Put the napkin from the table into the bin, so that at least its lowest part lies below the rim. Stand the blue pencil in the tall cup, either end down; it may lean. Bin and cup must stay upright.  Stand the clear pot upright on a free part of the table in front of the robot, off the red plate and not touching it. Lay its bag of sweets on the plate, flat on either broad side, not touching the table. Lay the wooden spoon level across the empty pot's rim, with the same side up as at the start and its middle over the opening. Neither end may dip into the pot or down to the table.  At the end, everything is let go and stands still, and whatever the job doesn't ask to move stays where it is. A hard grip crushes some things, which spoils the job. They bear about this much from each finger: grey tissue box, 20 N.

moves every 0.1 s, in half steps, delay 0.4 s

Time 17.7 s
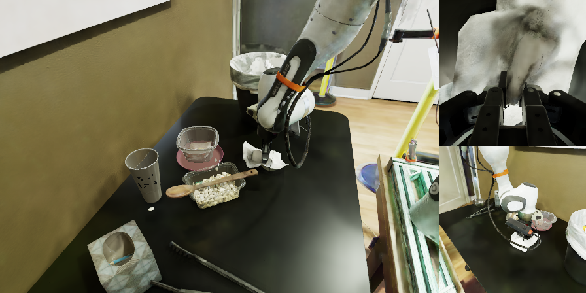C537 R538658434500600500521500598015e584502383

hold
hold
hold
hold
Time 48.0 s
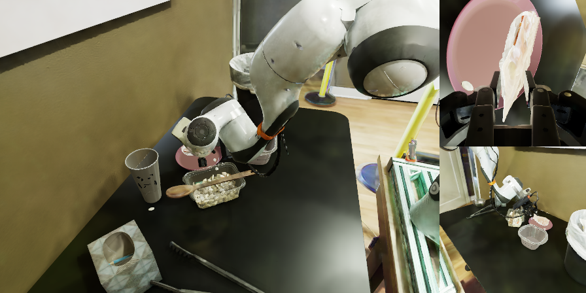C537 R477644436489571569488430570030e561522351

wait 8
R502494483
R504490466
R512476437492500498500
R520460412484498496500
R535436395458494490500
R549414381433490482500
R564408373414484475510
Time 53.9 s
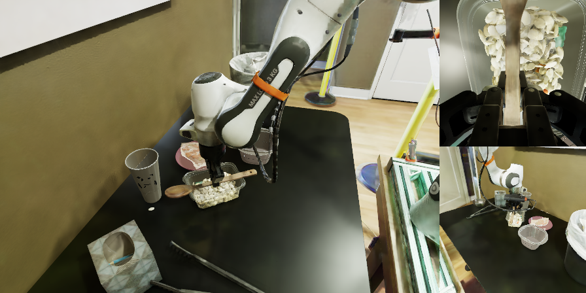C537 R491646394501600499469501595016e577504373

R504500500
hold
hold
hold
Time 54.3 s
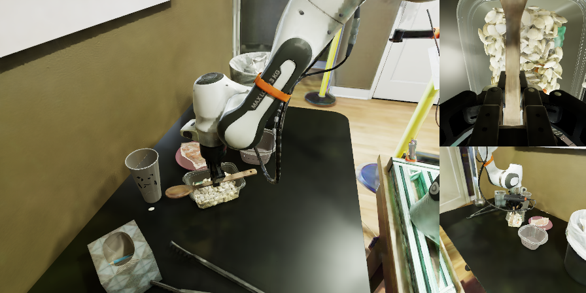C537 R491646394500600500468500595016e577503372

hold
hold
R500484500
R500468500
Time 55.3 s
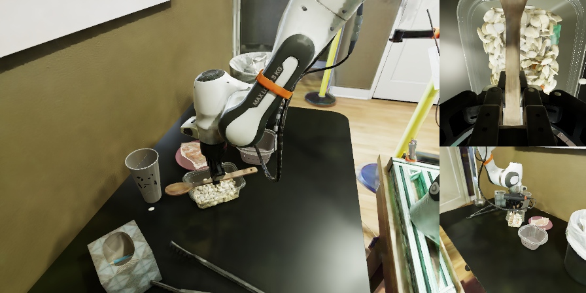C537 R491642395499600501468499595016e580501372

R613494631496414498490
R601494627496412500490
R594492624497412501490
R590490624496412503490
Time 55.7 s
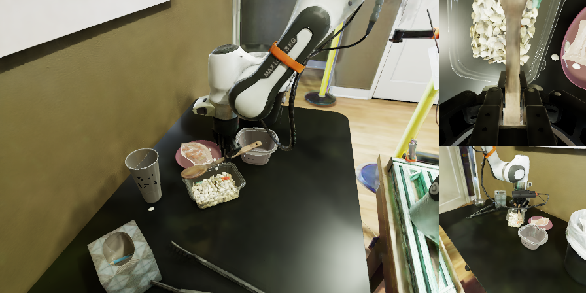C537 R501633408500600502447498585016e588495375

R574506607496422503490
R560522591496432503490
R529536553496454503490
R502546523496472504490
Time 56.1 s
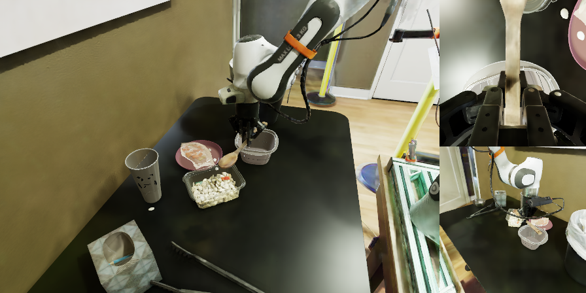C537 R521634432502600501415501553016e597493385

R481544506497484505490
R472538502497488505490
R475524505499490506490
R475514510499492506490
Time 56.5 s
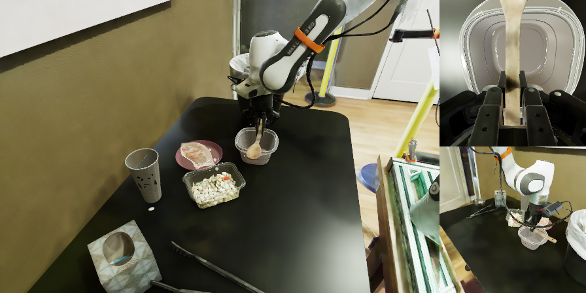C537 R533636446503600501404503527016e602494390

R476506512499494506490
R477504511499494506490
R477504511499494506490
R478504512500494504490
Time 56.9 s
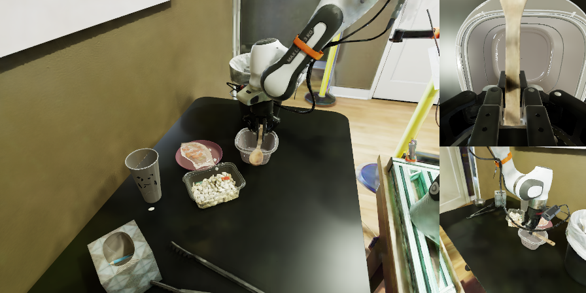C537 R533641445503600500403503524016e601496393

R481504511498496504490
R485506508
R490504506
R495504502
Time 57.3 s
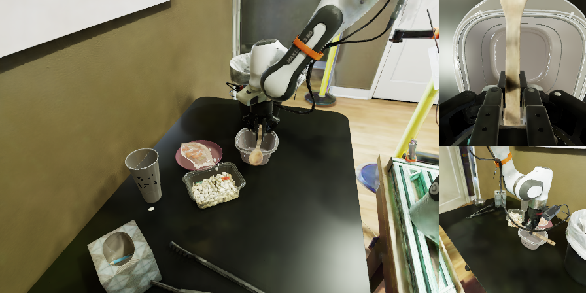C537 R533641445502600500403502523016e601497393

hold
hold
hold
R502500496
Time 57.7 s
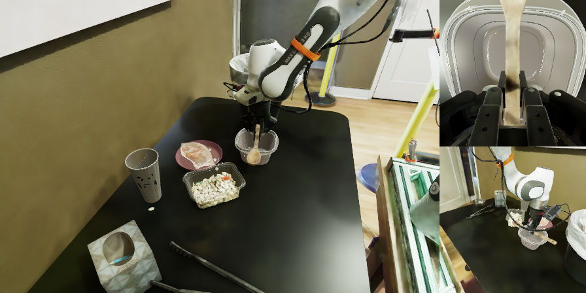C537 R530641446501600500402500521016e601498394

hold
hold
hold
hold
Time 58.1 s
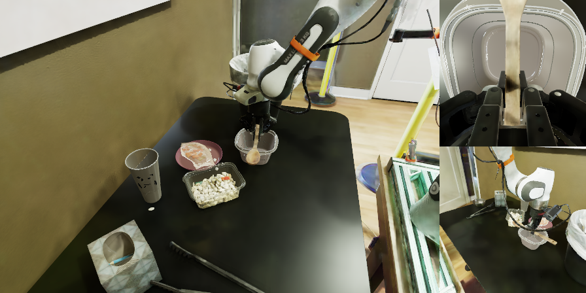C537 R530641446500600500402500521016e601498395

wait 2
R503498499500500500526
R503498499500500500526
R503498499500500500526
R503498499500500500517
R503498499500500500507
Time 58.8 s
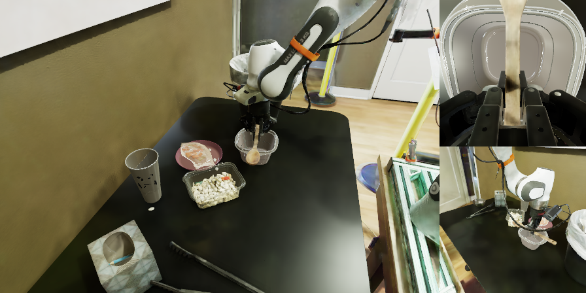C537 R530642446500600500402500521016e601498395

hold
hold
hold
hold
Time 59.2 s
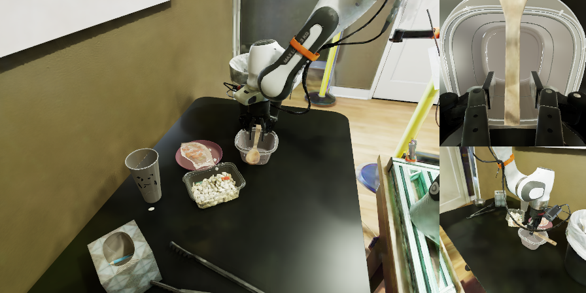C537 R530642446500600500402500521042e601498394

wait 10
R501480498
R503462499
R497418487
R494380477
R462384434497500501500
R433404397
R407442361495502502500
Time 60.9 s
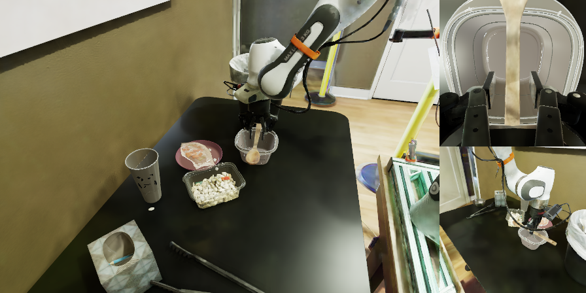C537 R530639446500600499402500521042e602496393

R392474345495504502500
R383494340494506504500
R382500344494508504500
R380500352494510504492
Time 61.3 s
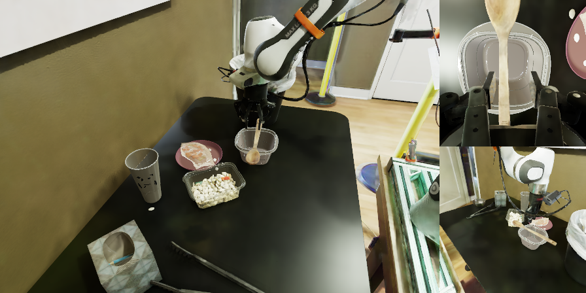C537 R523623437498600498402499520042e605490385

R373500357493510505492
R365500360493510505494
R357504361491510504500
R354506359491512504500
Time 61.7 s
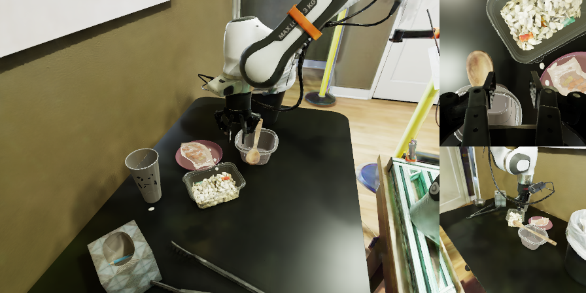C537 R507620412496600494402498519041e600488378

R352508358491512504500
R350510357491510504500
R351510355491510504500
R350512357492510503489
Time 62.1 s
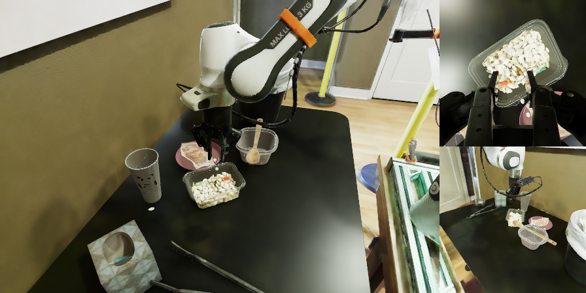C537 R491617388493599492402495521033e594490373

R349512359492510503489
R348516361492510503491
R348520365495510502500
R356540378496510503500
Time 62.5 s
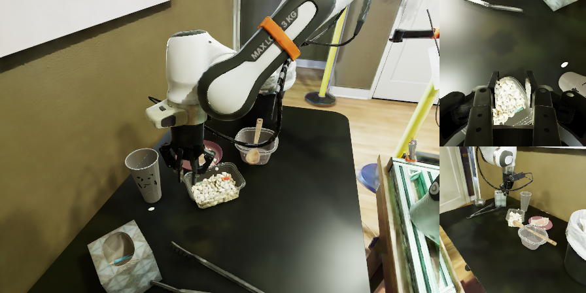C537 R473616364490599487403493523032e584496369

R363558390499510502500
R393576428502508501500
R419586461504508500500
R445570494505508498500
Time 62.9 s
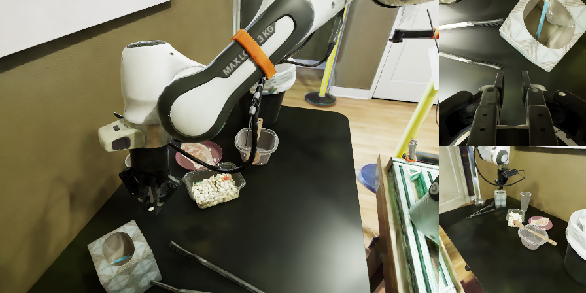C537 R455614340487597481403492524022e573505364

R460550513505508498500
R469530518507508499500
R476520517507506499500
R480518512507506499500
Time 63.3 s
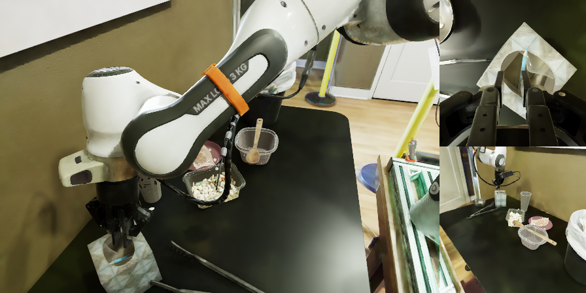C537 R443620326486597478404492525022e564517358

R484520510507506499500
R485520508506506501500
R487516504504504500500
R490508502
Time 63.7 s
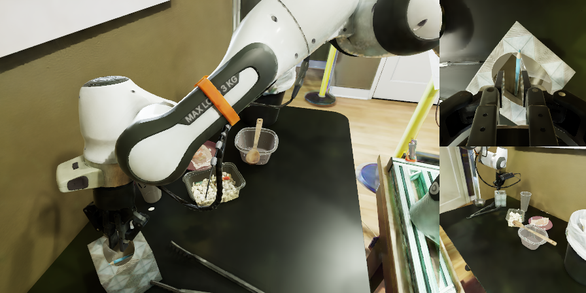C537 R441623327486597478404492526022e562521358

R493500501
R496494503
R501494503
R504494502
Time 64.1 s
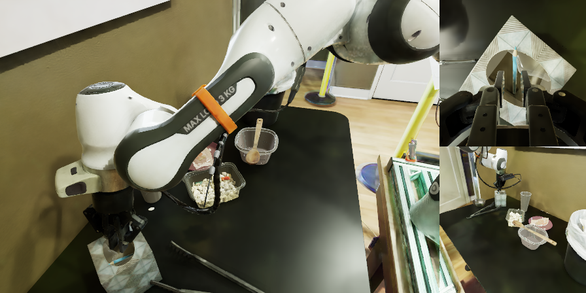C537 R439626328486597481404492528022e561524357

R506498501
R506500501
R506498501
R506498501
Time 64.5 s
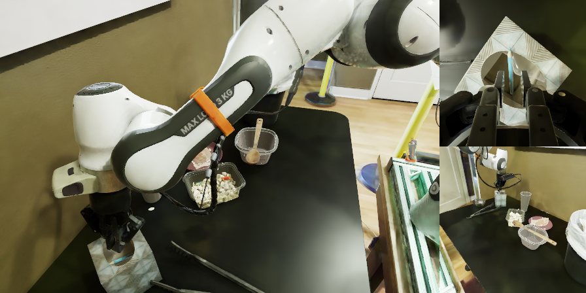C537 R438625328486597482405492528022e560525356

R506498501
R506498501
R501510498499496497500
R498522495500494496500
R493538492499494497500
R484554487498494499500
R479564485499494502500
R474568485499494502500
R474552489500494504500
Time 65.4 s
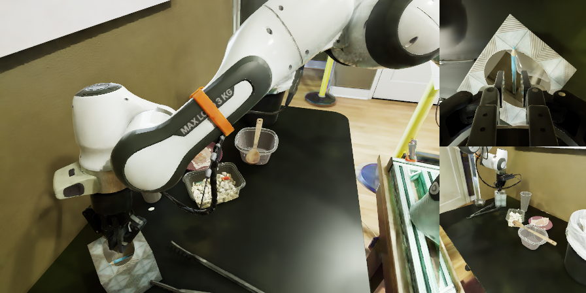C537 R439626328488598482404494528022e560525356

R473534491500494504500
R475516496499496506500
R477506497499496506500
R480502499499496506500
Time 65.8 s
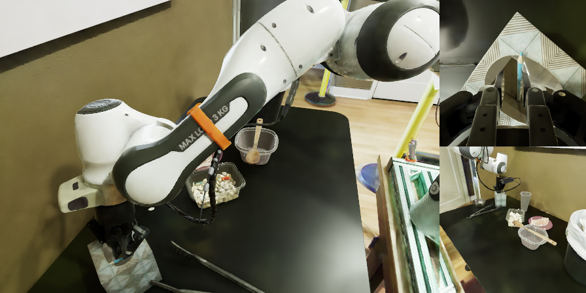C537 R440634326491598481404496528022e558530356

R483502498499496506500
R487504498500496504500
R489504499
R489504499
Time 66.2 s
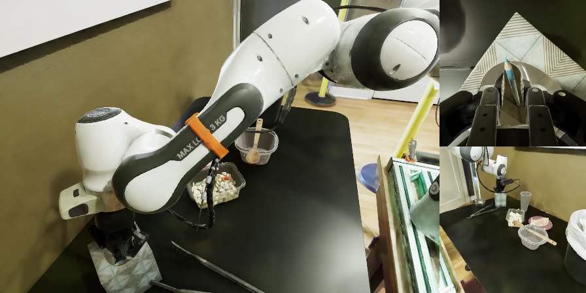C537 R439637326491598481404496527022e557533355

R489504499
R490504497
R490504497
R490504497
R490504497
R492504498
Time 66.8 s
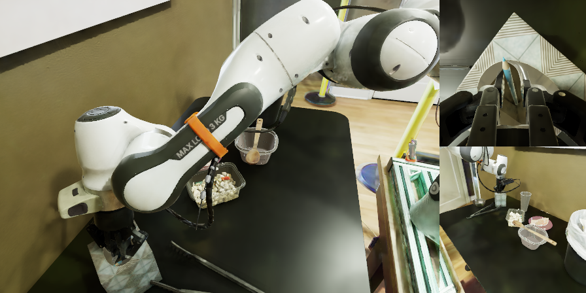C537 R439636326490598481404495526022e557533355

R494504499
hold
hold
hold
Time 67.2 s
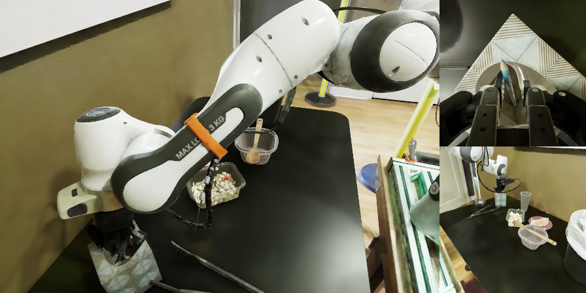C537 R438636326490598481403495525022e557533355

hold
hold
R503498499500500500477
R503498499500500500477
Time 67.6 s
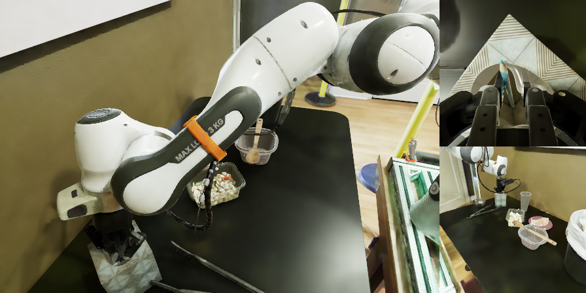C537 R437637326489598481403494525022e557534355

R503498499500500500480
R503498499500500500491
R503498499500500500493
R503500499500500500493
R503500499500500500493
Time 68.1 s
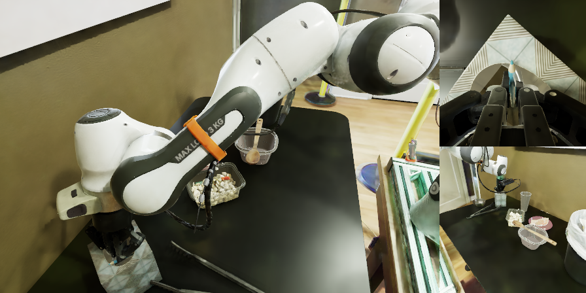C537 R437637326489598481403494525008e557534355

hold
hold
hold
R504500500
R504500500
R504500500
R504500500
R504500500
R504500500
R504500500
R504500500
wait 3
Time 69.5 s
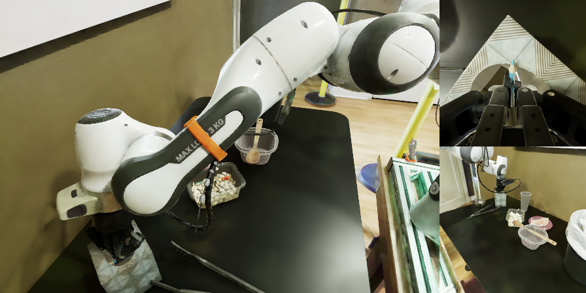C537 R437637326488597481403493525006e557534355

hold
R502482501
R502466501
R504436497
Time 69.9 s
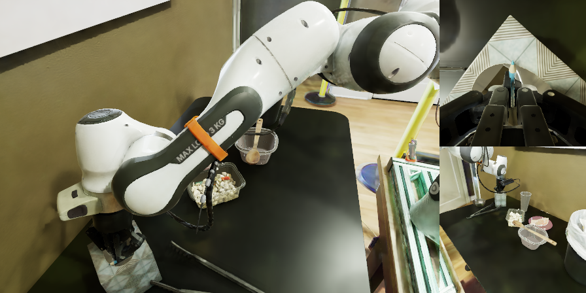C537 R438637325488598481403493525006e557533355

R506410496
R505382471
R505366446
R501354427498504495493
R495352417498506495493
R490364479491522500493
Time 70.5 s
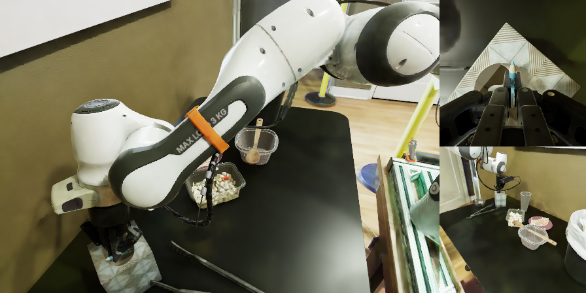C537 R437630325486597481403491525006e558529354

R485380548484538505493
R488410626478550509493
R491432677474558512493
R498448694473560513493
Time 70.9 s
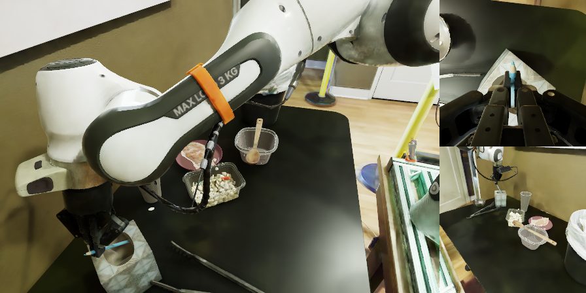C537 R436609316486597481404491525006e561521352

R506454689470562514493
R507452674472560515493
R505448664471560517493
R503444658471558517493
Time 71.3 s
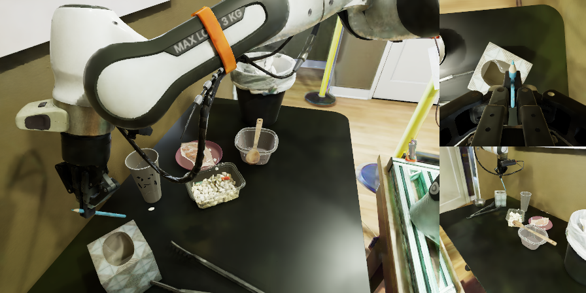C537 R433595332476594475412490547006e566513358

R500442659471558517493
R498446651472556515493
R494450640474552516493
R490472596478538512493
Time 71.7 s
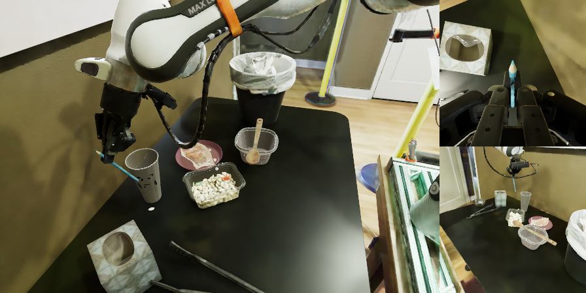C537 R432589363460588473432491573006e574506369

R487490556484526510493
R486498515488514505493
R481496493491508504493
R480492486494504504493
